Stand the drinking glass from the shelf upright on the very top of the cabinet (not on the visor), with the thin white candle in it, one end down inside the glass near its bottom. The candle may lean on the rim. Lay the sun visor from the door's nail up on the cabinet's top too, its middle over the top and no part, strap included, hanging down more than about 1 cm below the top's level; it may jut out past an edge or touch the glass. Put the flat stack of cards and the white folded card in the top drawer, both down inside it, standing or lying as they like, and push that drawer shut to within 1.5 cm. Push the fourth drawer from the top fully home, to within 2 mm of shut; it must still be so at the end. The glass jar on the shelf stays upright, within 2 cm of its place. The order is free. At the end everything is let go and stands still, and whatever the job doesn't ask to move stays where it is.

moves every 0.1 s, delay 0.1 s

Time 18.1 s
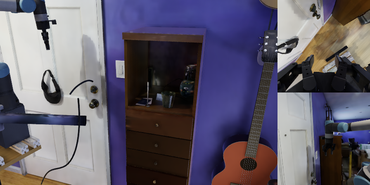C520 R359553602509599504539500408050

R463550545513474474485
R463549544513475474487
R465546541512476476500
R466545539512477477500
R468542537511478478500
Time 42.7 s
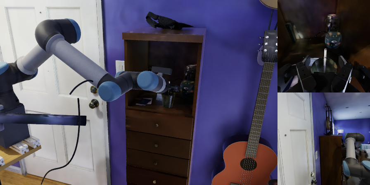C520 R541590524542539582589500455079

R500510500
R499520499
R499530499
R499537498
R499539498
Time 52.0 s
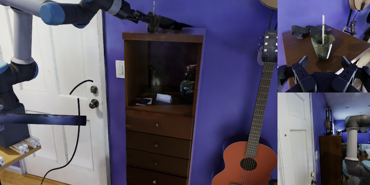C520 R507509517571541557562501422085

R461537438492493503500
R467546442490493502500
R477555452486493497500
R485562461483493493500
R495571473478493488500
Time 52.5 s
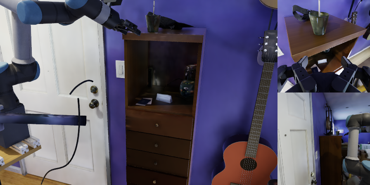C520 R497520501567547558567497425085

R504580481474493483500
R510587488471493480500
R514591492470493477500
R516594495469493476500
R517595497468493475500
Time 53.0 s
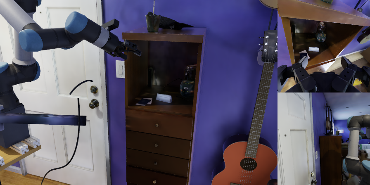C520 R497546493571551549569466436085

R518597498467493474500
R519599499466493474500
R519602500466492473500
R520606500465492473500
R522608504469493475500
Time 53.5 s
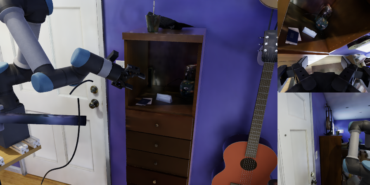C520 R503573492579548538561433457085

R523609507473494478500
R525607513480496484500
R526603518486497489500
R526593520492498494500
R525583520495499496500
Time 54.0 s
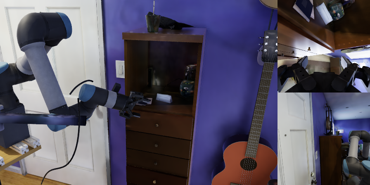C520 R511609494587539530546413483085

R529566519498499498500
R532552519
R534537517
R535527516
R527516511
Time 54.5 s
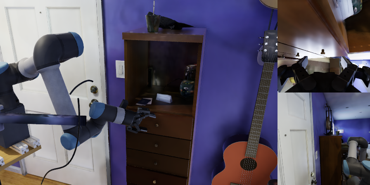C520 R519629500587538530544411486085

R519509507
R511504504
R506501502
R504500501
R502499501
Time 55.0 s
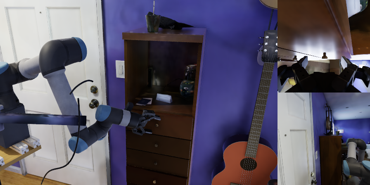C520 R525633502587538530544411486085

hold
hold
hold
hold
R498499499500500500460
R496499500500500500460
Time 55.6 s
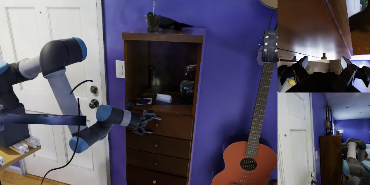C520 R525633502587538530544411486085

R497498500499500500460
R498498499499500500460
R499497499499500499460
R500497498499500499460
R500496498500500499460
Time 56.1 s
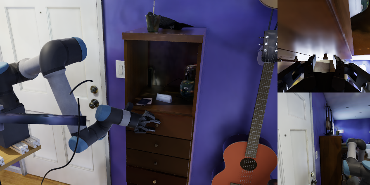C520 R524633502587539530544411486044

R500497498500500499460
R500497499500500500470
R500498499500500500485
R500500500
hold
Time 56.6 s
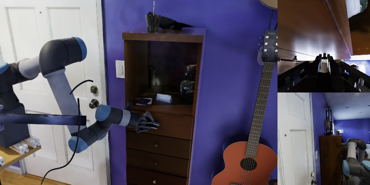C520 R524632502587538530544411487015

R501500500
R502500500500500500514
R503501500
R503501500
R498500501
R497501501500500500492
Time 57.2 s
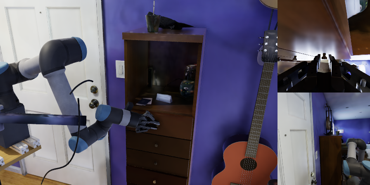C520 R525632502587538530543411487025

R497501501500500500486
R498501501500500500486
R499500500500500500487
hold
hold
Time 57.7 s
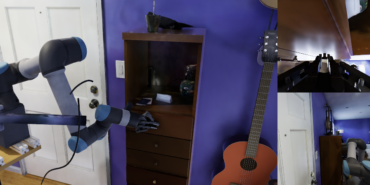C520 R524632502587538530543411487015

hold
R499501501500500500485
R499501501500500500485
R499501501500500500485
hold
R498501496
R497501491
R494501482
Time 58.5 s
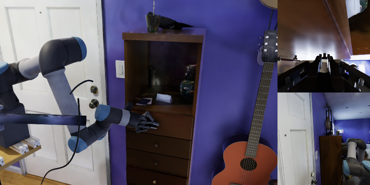C520 R524632502588538530543411487014

R492501474
R490501466
R488501460
R487501456
R487501454
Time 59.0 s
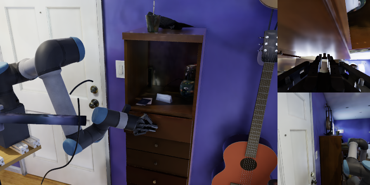C520 R521632493588538530543411487014

R486501453
R486501453
R486501452
R486501452
R487501453
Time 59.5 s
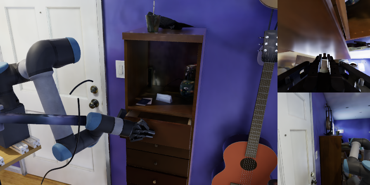C520 R517632480588538530543411487014

R487501454
R488501460
R490501465
R493501475
R495501484
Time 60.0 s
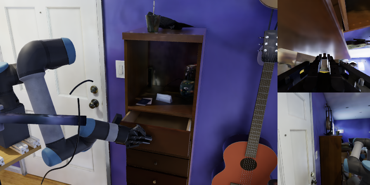C520 R513632467588538530543411487014

R497501491
R498501496
R499501498
hold
hold
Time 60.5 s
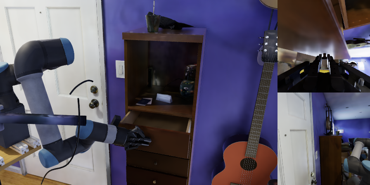C520 R512632464588538530543411487014

hold
R499501500501500500524
R499501499501500500524
R489496496501500500524
R479492492501500500524
R473485491500498502514
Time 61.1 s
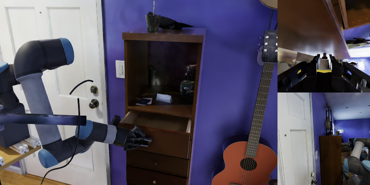C520 R512632464588538530543411487024

R470480490500497504500
R475474494500494508500
R481470499500491512500
R488468503500489515500
R494467507500487518500
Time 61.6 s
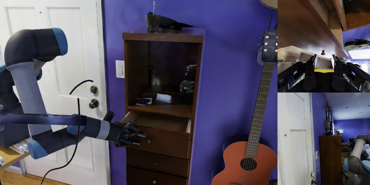C520 R504626462584543533549413489038

R497466509500486519500
R499465511500486520500
R500464512500485520500
R501463513500485520500
R503461516499483520500
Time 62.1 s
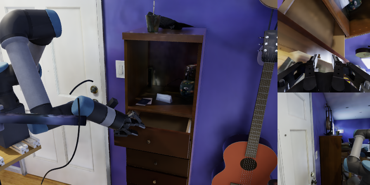C520 R503617463570557543564424495038

R504460519499482520500
R508460527498480519500
R511459535498478518500
R517464547497476514500
R523468558496474509500
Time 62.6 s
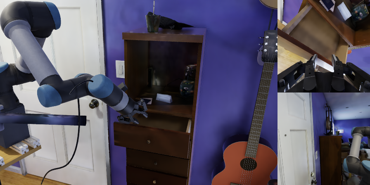C520 R505605470546570555579440511038

R529475570496473503500
R534483579496472498500
R538489586496471495500
R540492590496471493500
R541494592496471493500
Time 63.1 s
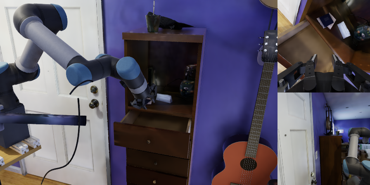C520 R514597487529574561576443533038

R541495593497471492500
R540496591497471492500
R538497588497472493500
R532498575497476494500
R527499563498480495500
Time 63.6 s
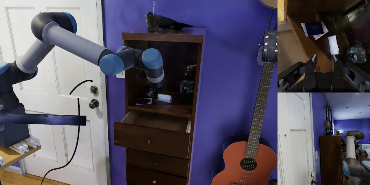C520 R528594516515575565555439557038

R518501544498486497500
R511502528499492498500
R506504516500495499500
R502504509
R501505505
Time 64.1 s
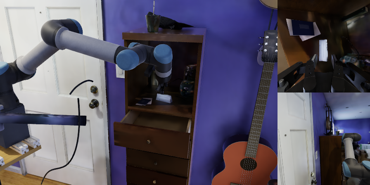C520 R534593528509575565544439565038

R500505503
R500504502
R500503501
R500502501
hold
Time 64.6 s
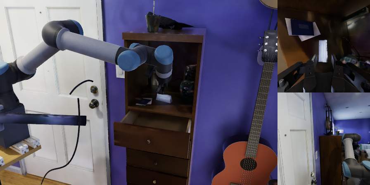C520 R534594529508575565543438566038

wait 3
R502507506499501500500
R504514512
R506522519499502501500
R506529524
R505531525
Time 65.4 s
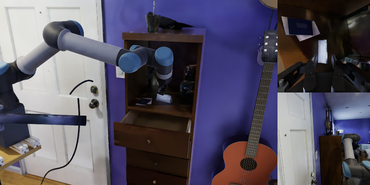C520 R535596531508575565544439566038

R504531525
R503529524
R502527522
R501520516
R501514511
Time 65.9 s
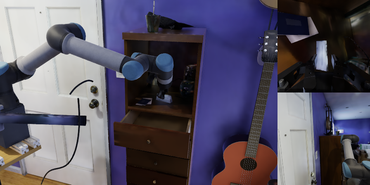C520 R536605539508576565545439565038

R500508506
R500505503
R499503502
R499502501
hold
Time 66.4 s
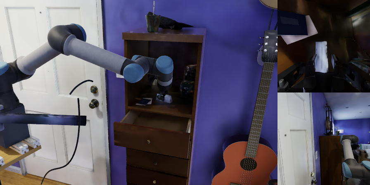C520 R537607541508576565545439565038

hold
hold
hold
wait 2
R501499499500500500462
R501499499500500500462
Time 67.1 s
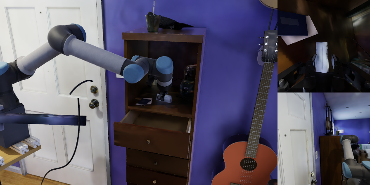C520 R536608541508576565545439565038

R500499499500500500462
R500500500500500500463
R500500500500500500477
R500500500500500500482
R499490494500500500484
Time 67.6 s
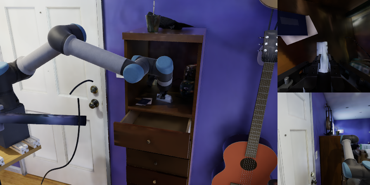C520 R537608541508576565545439565016

R497479489500500500484
R496472482500502500485
R495466475499504500490
R496470465498511502490
R495476457496518503490
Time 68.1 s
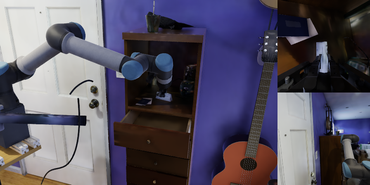C520 R536603538509576565547439565014

R495485440494529505490
R494491426492539507490
R494495415491546508490
R493497408490550508490
R494499415491548508490
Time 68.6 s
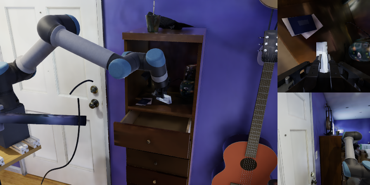C520 R534600520522581555568447550014

R496500424491545507490
R500505435491546507490
R505510443490547508490
R510517452490551508490
R514523458489553509490
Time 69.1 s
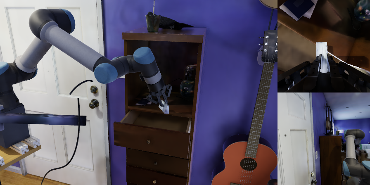C520 R533603498536588532589458515013

R515529466490550508490
R515534473491546507490
R512544480493536505490
R510552485494528504490
R507558491496518502490
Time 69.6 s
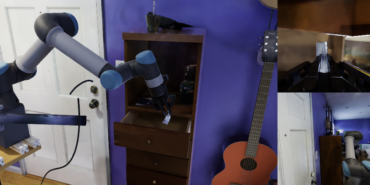C520 R536612488537593505590466474013

R504563495498511501490
R502556497499506500490
R501548499
R501539499
R500532500
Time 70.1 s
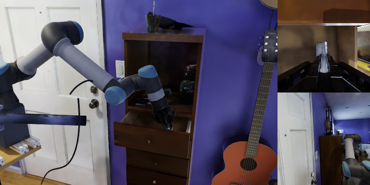C520 R538629486536593499587466464013

R500523500
R500514500
R500508500
R501504500
hold
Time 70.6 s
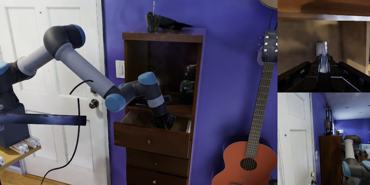C520 R538635486536593498587466463013

hold
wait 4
R499500500500500501540
R499500500500500501540
R499500500500500501540
R499501500500500500540
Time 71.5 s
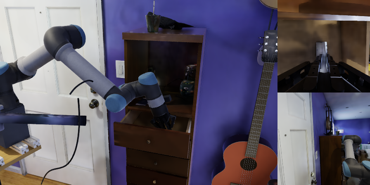C520 R538635486536593498587466463013

R495488500500500500540
R491476501500500500529
R484457503501499500516
R478440504503499501515
R474431513510496503500
